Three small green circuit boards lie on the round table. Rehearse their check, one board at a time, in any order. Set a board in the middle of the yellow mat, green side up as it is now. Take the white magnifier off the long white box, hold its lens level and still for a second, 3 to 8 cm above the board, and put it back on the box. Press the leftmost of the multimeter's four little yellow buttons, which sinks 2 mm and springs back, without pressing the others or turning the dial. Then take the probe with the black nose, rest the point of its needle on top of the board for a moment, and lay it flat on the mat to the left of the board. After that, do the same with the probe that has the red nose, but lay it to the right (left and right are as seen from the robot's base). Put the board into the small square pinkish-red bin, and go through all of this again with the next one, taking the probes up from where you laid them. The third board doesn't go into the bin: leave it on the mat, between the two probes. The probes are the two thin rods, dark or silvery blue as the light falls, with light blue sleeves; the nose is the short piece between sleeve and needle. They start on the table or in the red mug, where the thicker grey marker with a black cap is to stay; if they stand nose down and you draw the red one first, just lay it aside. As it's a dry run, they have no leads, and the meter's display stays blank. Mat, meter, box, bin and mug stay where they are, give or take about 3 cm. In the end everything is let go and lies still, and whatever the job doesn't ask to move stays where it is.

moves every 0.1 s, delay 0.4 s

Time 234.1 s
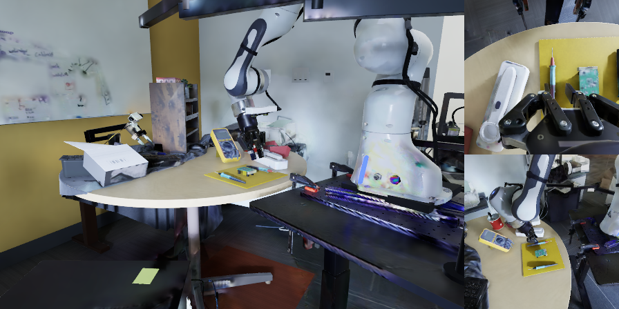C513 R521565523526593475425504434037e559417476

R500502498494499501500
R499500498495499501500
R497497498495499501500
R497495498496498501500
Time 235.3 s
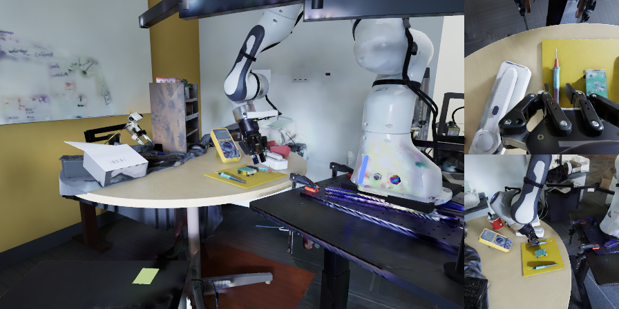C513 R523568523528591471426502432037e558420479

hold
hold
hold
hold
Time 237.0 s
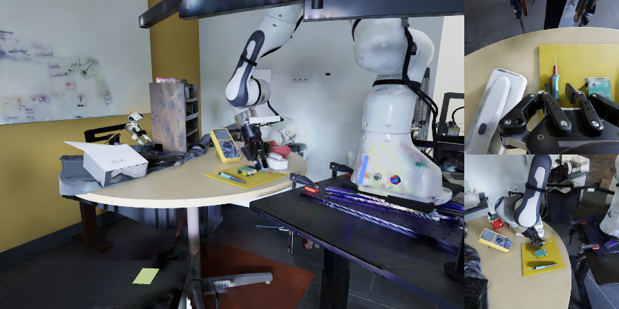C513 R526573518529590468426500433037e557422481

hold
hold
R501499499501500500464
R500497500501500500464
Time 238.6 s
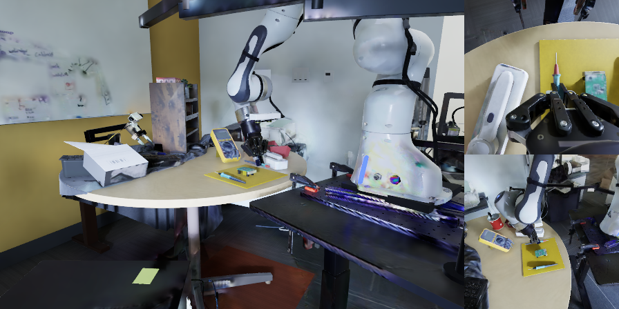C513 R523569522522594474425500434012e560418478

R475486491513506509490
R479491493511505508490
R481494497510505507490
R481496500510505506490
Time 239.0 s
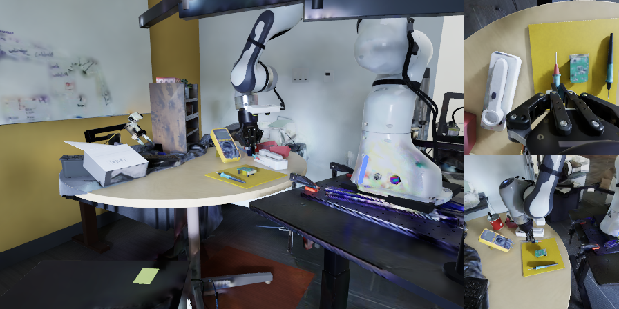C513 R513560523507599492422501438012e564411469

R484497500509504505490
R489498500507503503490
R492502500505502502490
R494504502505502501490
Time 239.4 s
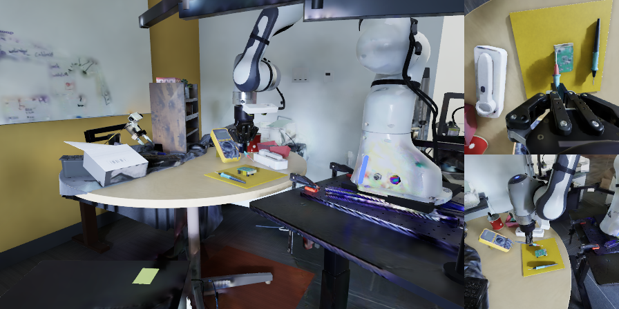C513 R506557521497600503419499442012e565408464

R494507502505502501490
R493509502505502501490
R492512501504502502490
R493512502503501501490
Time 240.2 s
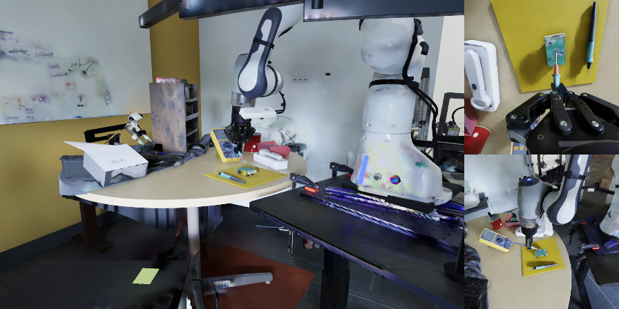C513 R501557520489598514417499445012e563408462

R496506503
R496505504
R496503504
R497502503
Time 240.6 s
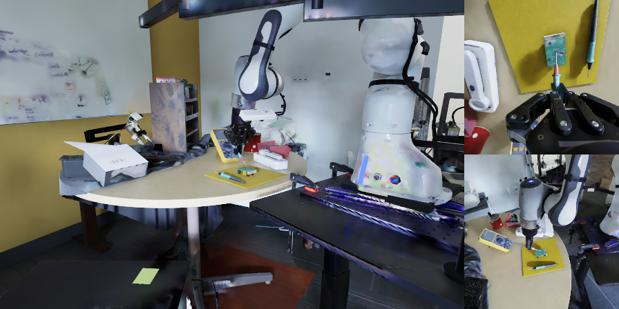C513 R501558520489598515417499445012e561408462

R499500502
hold
hold
R501499499
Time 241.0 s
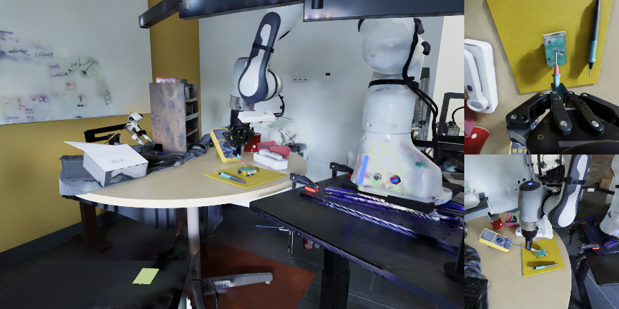C513 R500560521490598516416500445012e560409463

R501499499
R501499499
R501499499
R501499499
R501499499
R501499499
R501499499
R501499499
R501499499
R501499499
R501499499
R501499499
R501499499
R501502499
R501505499
R501508499
R501508499
R500508499
R499507500
R499506501
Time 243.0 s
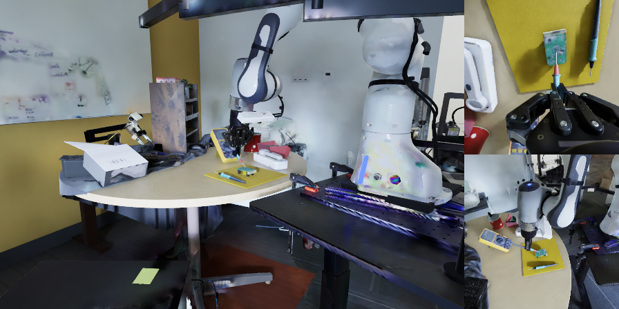C513 R500560521490598516416500445011e559410463

R498506501
R498506501
R498505501
R498504502
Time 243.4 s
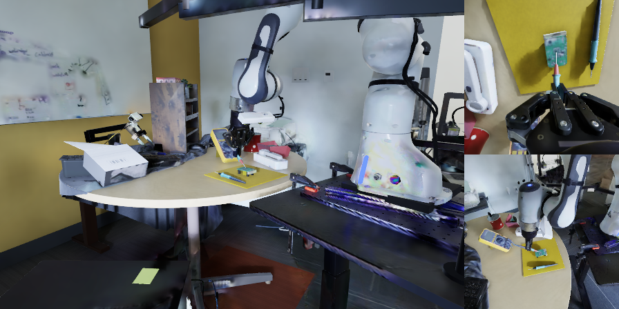C513 R500561521490598515416500445011e559410463

R498503502
R498503502
R498502501
R498502501
hold
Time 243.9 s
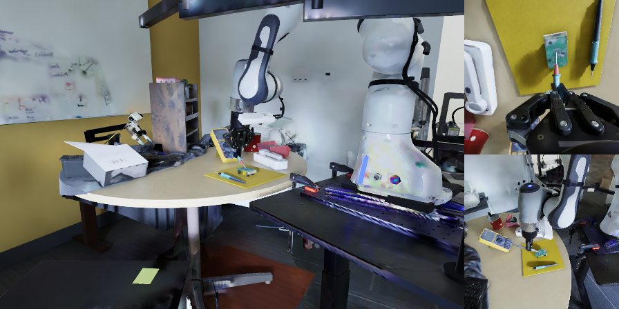C513 R501561521490598515416500445011e559410464

hold
hold
R504490499497499498490
R509480499494498495490
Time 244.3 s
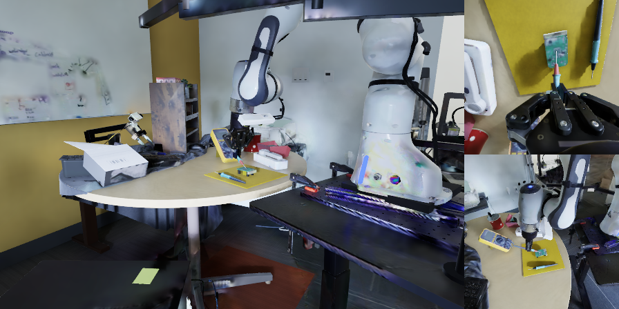C513 R500562521490598516416500445011e559411464

R522481498489496491490
R533482498484494488490
R540488497481493487490
R542494495480493487490
R539501493479492487490
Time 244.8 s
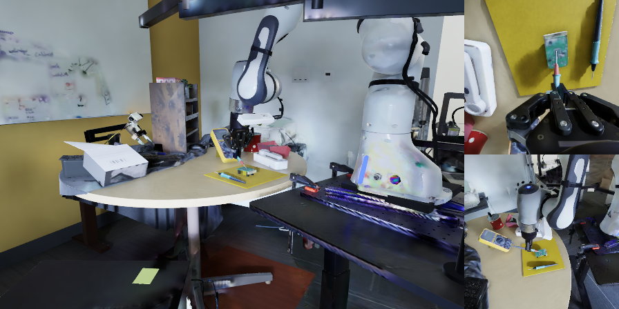C513 R500562521491599514416500445011e559411465

R535507491478492487490
R527514491479492488490
R520518492480493490490
R513518493482494492490
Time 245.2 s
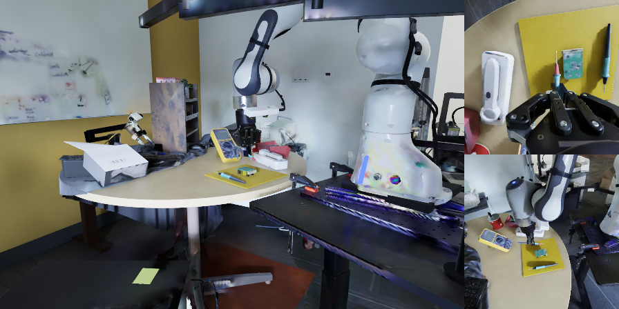C513 R513561522507600498420504440011e563410467

R506516494485496494490
R501513496488497497490
R498509496491498498490
R498505496492498499490
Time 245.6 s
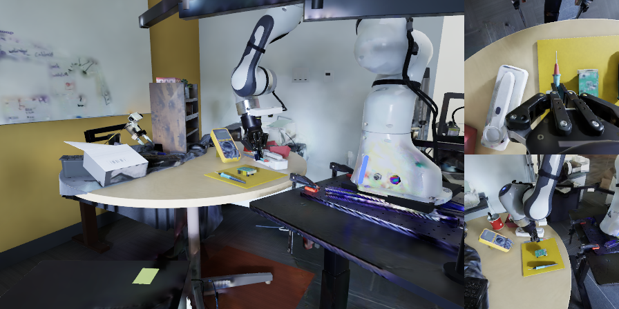C513 R523565520522596482424505435011e562414473

R498500495493498500490
R498499495494498501490
R498499495495499501490
R498498495495499501490
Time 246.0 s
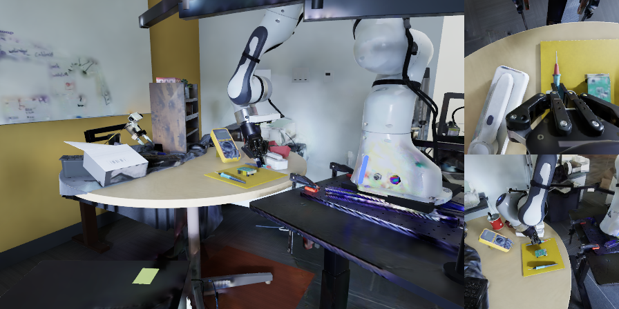C513 R525572520528593475426504433011e558420478

R498499495495499501490
R498500495495499502490
R498499495495499502490
R498498495496499502490
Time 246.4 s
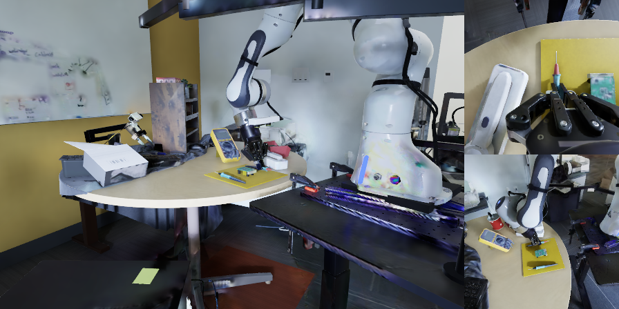C513 R525574520529592474426504432011e557422480

R498498495496499502490
R498498495496499502490
R498498495496499502490
R498498495496499502490
R498498495496500501490
R498499495
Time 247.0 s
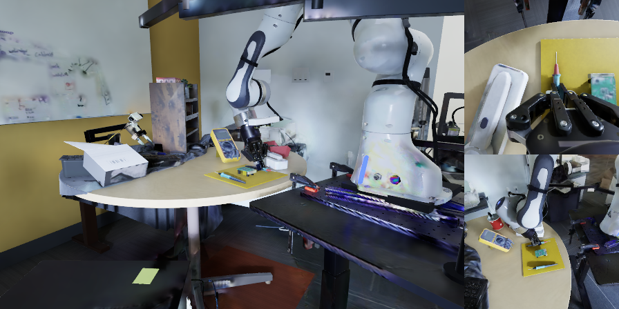C513 R525574520529592473427504432011e557422480

R498499495
R498499496
R499499497
hold
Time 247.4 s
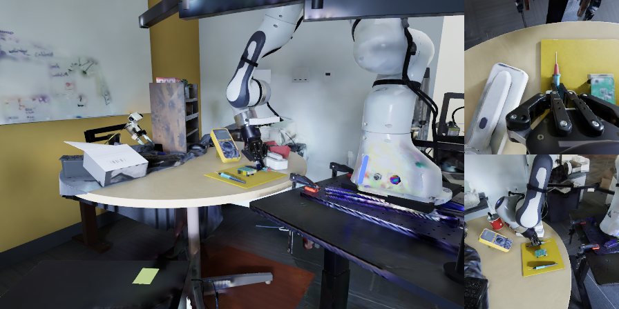C513 R525574520528592471427501432011e557422481

R501498501
R501498502
R501498502
R501499501501500500526
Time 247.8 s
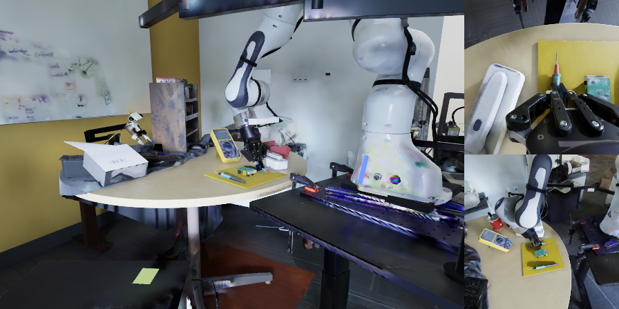C513 R524574518528591470427499431011e557423481

R500500500501500500526
R500500500501500500525
R500500500501500500515
R500484501505500504506
R500468501510500508500
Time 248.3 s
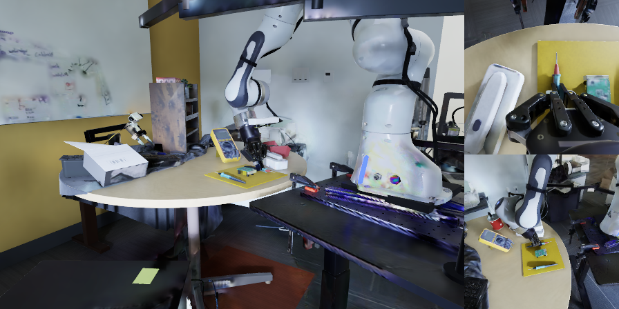C513 R524574518528591469427499431016e557423481

R500452501514500512540
R502439498516500514540
R505433495517500515540
R507432493517500516539
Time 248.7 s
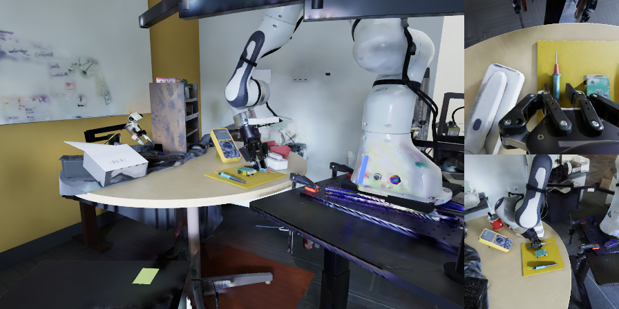C513 R523574519527592471427499431037e558421480

R508434492517500516531
R509437492516500516521
R509455492512499511512
R509472492508499507500
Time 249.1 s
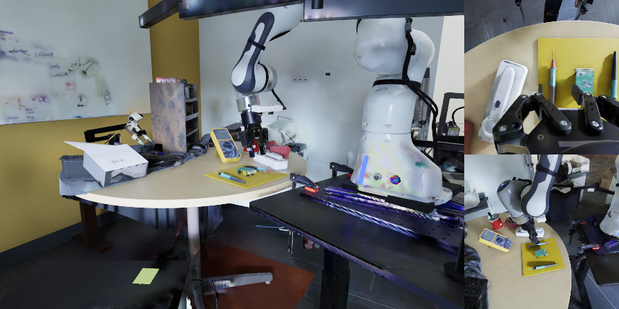C513 R521559521515597484427500432063e566411470

R507487494505499504500
R504496497503499503500
R503500499502499502500
R502500500502499502500
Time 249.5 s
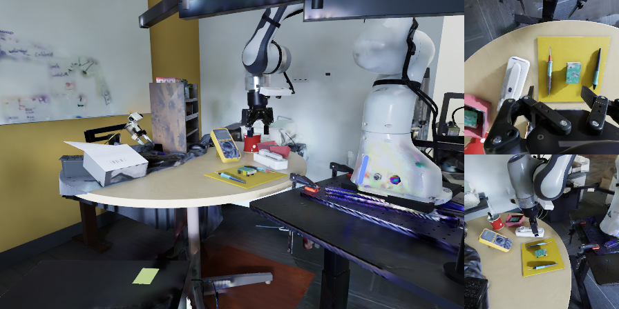C513 R522543520503600496427500432088e577401456

R502499500
R501498500
R500497499
R500497500
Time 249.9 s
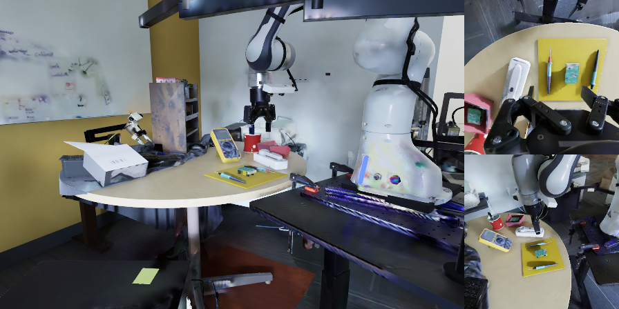C513 R523542519501600498427500432088e579399453

R500498500
hold
hold
hold
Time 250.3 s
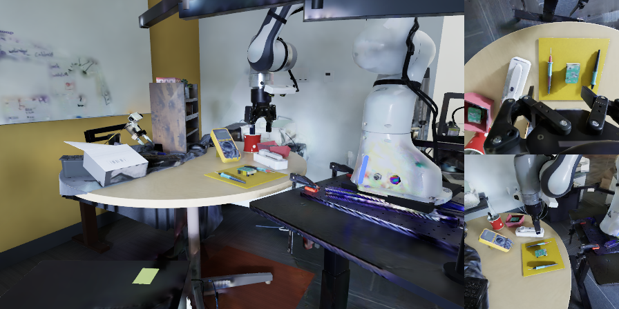C513 R523542519500600500427500431088e580399452

hold
hold
hold
hold
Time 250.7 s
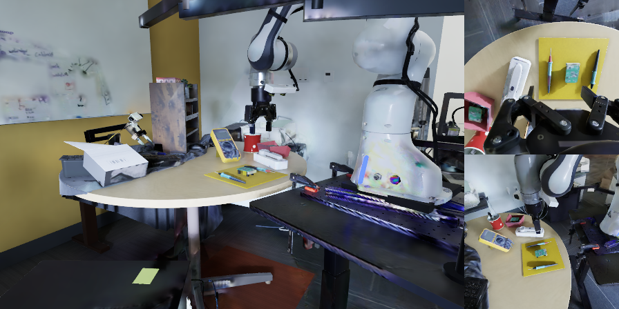C513 R523541519500600500427500431088e580399451

hold
hold
hold
hold
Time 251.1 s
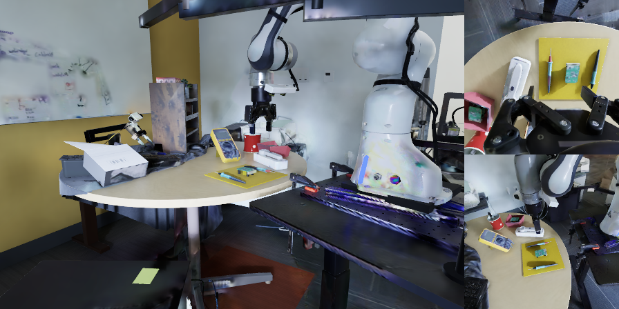C513 R523541519500600500427500431088e580399451

hold
hold
hold
hold
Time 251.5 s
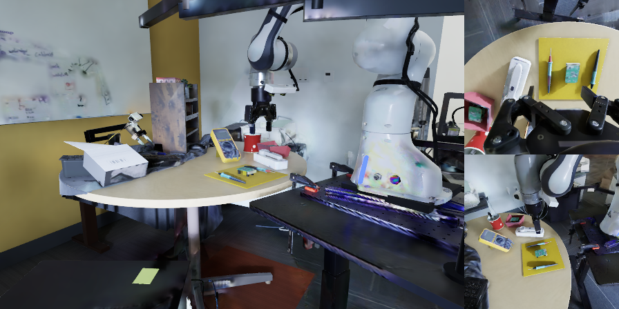C513 R523541519500600500427500431088e580399451

done
